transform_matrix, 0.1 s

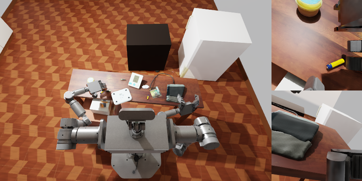R 361 -437 116, 94 -2 -35, 12 95 27, 123, tips -60 -29 152, -103 -170 146, -78 -189 142, -6 -90 64. L 465 350 51, -1 21 -98, 82 -56 -13, 56, tips -58 79 132, -67 141 126, -46 169 130, -11 105 32. Camera -151 7 1247, 46 -1 -89, -1 -100 0
right matrix: -0.332 0.125 0.935 0.361 0.297 0.955 -0.022 -0.437 -0.895 0.270 -0.354 0.116; gripper: 0.123; thumb: -0.060 -0.029 0.152; index: -0.103 -0.170 0.146; middle: -0.078 -0.189 0.142; ring: -0.006 -0.090 0.064
left matrix: 0.575 0.818 -0.011 0.465 0.802 -0.560 0.207 0.350 0.163 -0.128 -0.978 0.051; gripper: 0.056; thumb: -0.058 0.079 0.132; index: -0.067 0.141 0.126; middle: -0.046 0.169 0.130; ring: -0.011 0.105 0.032

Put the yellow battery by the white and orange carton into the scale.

right matrix: -0.331 0.126 0.935 0.361 0.298 0.954 -0.023 -0.437 -0.895 0.271 -0.354 0.116; thumb: -0.060 -0.028 0.152
left matrix: 0.597 0.798 0.080 0.474 0.792 -0.603 0.094 0.346 0.124 0.007 -0.992 0.054; gripper: 0.059; thumb: -0.058 0.079 0.131; middle: -0.046 0.168 0.130
